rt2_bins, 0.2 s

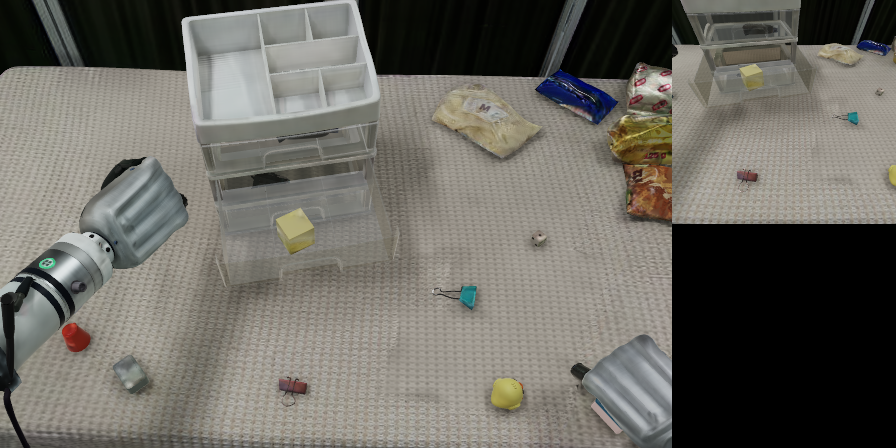R 250 -314 15, 1 0 -100, 79 62 0, 63, tips -27 92 125, -41 143 140, -36 84 80, -50 86 65, -64 81 48. L 411 252 121, 43 40 -81, 72 -69 4, 58, tips -1 89 129, 15 136 148, 18 85 84, 34 85 74, 52 85 66. Camera 2 -1 712, 57 2 -82, 5 -100 1

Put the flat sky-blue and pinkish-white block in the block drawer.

0 128 128 128 128 128 128 98 128 128 128 128 128 128 128 128 128 128 128 128 128 128 128 140 145 113 101 152 149 115 128 128 128 128 128 128 128 128 128 128 128 128 128 128 128
